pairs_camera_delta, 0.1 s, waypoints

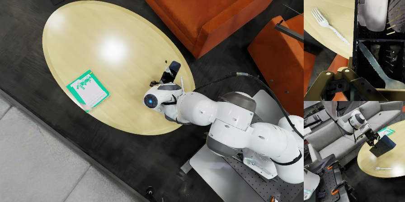R 76 -88 1416, 23 -25 94, -89 -45 10, 70. Camera 1536, 0 -22 -97

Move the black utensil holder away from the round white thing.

position x=+6 y=-11 z=+6 rotation rx=+8.9 ry=+3.1 rz=-5.4 grip=-40
